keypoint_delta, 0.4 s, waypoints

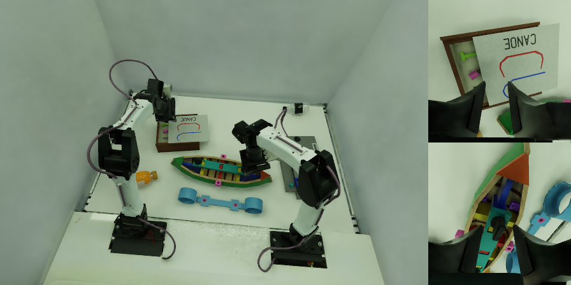R 156 836 442, 20 98 3, 14 0 -99, 51. L -182 803 675, 21 81 54, 98 -20 -8, 36. Camera 944, 2 83 56, 100 -2 0

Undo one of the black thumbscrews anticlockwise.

R500500500506500460494500539 L500499500495501502504499501
